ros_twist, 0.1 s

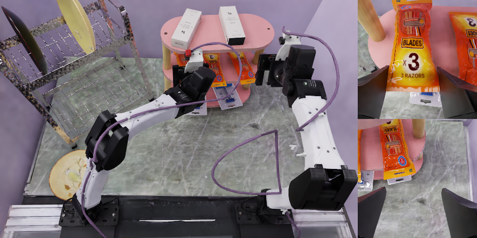R 402 -321 300, 86 0 -52, 1 -100 0, 87. L 456 -44 228, 96 8 -28, 8 -100 0, 72. Camera -176 11 958, 52 -2 -85, -2 -100 1

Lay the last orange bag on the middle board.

right_twist: {linear: {x: 0.000, y: 0.000, z: 0.000}, angular: {x: 0.00, y: 0.00, z: 0.00}}
right_gripper: {position: 0.087}
left_twist: {linear: {x: 0.001, y: 0.000, z: 0.009}, angular: {x: -0.03, y: -0.05, z: 0.01}}
left_gripper: {position: 0.032}
